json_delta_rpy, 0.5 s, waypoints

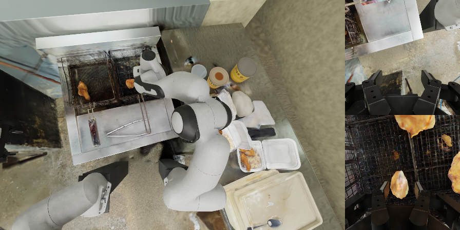R 628 -64 2, -2 1 -100, 100 4 -2, 46. L 236 428 326, 0 -1 -100, -100 4 0, 66. Camera 186 -65 965, 22 -16 -96, -5 -99 15

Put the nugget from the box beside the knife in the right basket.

{"right": {"position": {"x": 7.0, "y": 2.5, "z": -9.6}, "rotation": {"roll": -0.3, "pitch": -0.6, "yaw": -0.6}}, "left": {"position": {"x": -0.8, "y": -0.3, "z": 0.7}, "rotation": {"roll": 0.2, "pitch": 0.2, "yaw": 0.3}}}
